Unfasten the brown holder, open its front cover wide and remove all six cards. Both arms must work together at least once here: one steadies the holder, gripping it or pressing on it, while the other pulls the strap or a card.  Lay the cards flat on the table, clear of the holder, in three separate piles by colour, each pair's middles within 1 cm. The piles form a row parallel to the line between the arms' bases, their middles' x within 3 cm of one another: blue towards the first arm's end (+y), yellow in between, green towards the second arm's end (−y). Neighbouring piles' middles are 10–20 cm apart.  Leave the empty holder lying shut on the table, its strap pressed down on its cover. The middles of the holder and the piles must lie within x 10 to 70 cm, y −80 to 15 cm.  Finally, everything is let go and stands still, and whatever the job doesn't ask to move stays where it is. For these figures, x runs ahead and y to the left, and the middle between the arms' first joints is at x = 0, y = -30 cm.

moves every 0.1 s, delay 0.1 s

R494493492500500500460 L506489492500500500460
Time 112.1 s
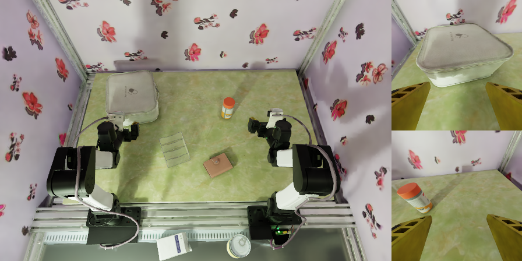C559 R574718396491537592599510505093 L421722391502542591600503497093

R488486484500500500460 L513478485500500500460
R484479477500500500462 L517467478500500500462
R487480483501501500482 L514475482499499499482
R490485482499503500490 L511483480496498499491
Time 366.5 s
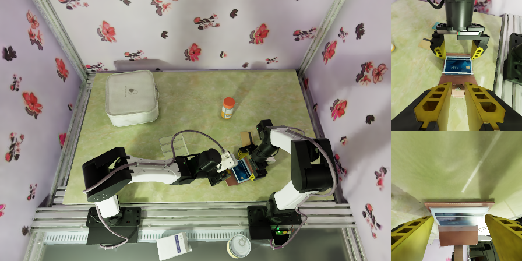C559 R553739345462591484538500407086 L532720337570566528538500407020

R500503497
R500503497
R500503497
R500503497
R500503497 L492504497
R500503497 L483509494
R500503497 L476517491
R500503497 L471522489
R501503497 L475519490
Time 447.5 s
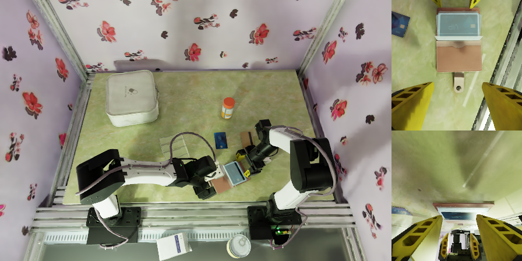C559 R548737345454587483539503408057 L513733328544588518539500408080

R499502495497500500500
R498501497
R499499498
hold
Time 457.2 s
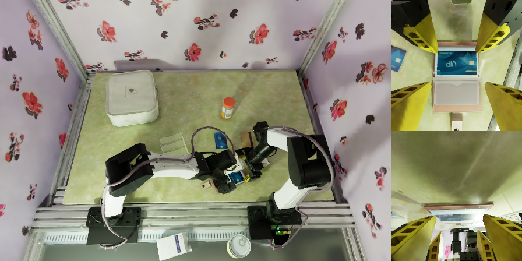C559 R546739342452585478539498408079 L532734335547586519539500408090

R499503498 L497511500498500504500
R500503499 L497507500499500503500
R501503499 L498503500
R501503499
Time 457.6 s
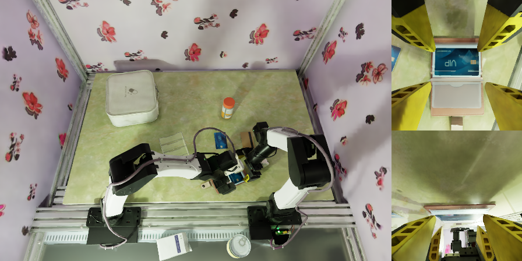C559 R546739342451585479539499408079 L532737335544588518539500408090

R501503499
R501503499
R501503499
R501503499
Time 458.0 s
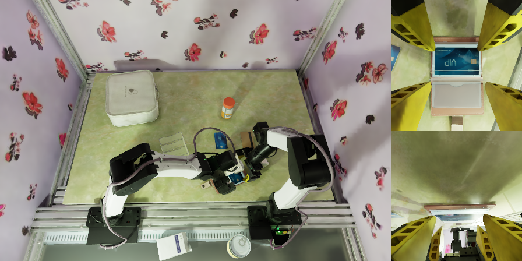C559 R546739342451585479539499408079 L532737335544588518539500408090

R501503498
R501503499
R501503499 L501501500
R501503499 L502503501
R501503499 L503503502
R501503498 L504503503
R501503498 L504502503
R501503498 L505501503
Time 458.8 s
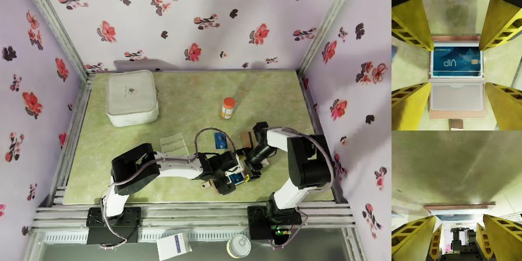C559 R546739342451585479539499408079 L532739335543589518539500408090

R501503499 L505502503
R501503499 L505501504
R501503498 L505501504
R501503498 L505500504
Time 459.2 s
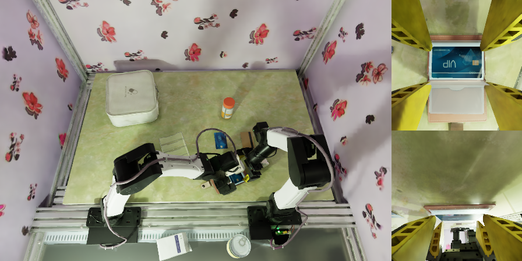C559 R546739343451585479539499408079 L533740335542589517539500408090

R501503498 L505501504
R501503499 L504502504
R501503499 L503502503
R501503498 L503502503
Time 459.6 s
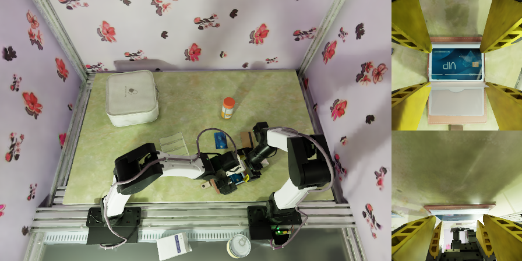C559 R546739343451585479539499408079 L534740336543589518539500408090

R501503499 L503501503
R501503499 L503501503
R501503499 L503502503
R501503499 L503502503
R501503499 L502502503
R501503499 L500501502
R501503499 L498501501
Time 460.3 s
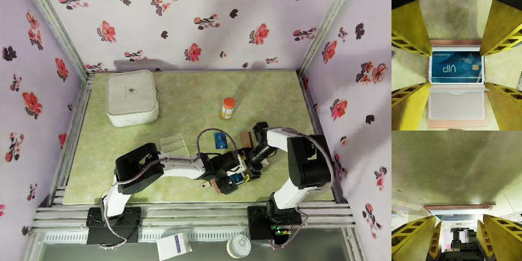C559 R546739343451585479539499408079 L535740336544588518538500408090

R501503499 L497501501
R501503499 L497501501
R502503498 L497501501
R502503499 L497501501
R501503498 L497501501
R501503498 L497501501
R501503498 L497501500
R501503498 L498501500
R501503498 L498501500
R501503498 L498501500
R501503499 L498501500
R502503499 L498501500
R502503499 L498500499
R501503498 L498500499
R501503498 L498501500
R501503498 L498501499
R501503499 L497501500
R501503498 L497501500
R501503498 L497501501500499501500
R502503499 L497502501
R502503499 L497502501
R501503498 L497503501
R501503498 L497503501
R501503498 L497503501
R502503499 L497502501
R501503498 L497502501
R501503498 L497503501
R501503498 L497502501
R502503499 L497502501
